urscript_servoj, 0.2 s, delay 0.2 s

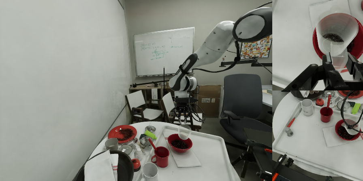R joints -11 43 -15 -103 30 125 24, 533 -191 190, -16 33 -93, 92 39 -2, 26. Camera 401 567 628, 54 -80 -25, -84 -55 -7
servoj([-0.1845, 0.7487, -0.2637, -1.8043, 0.5175, 2.1757, 0.4108])
rq_move(175)

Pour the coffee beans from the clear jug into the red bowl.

servoj([0.0353, 0.6765, -0.4425, -2.0081, 0.4857, 2.6063, 0.7387])
rq_move(255)
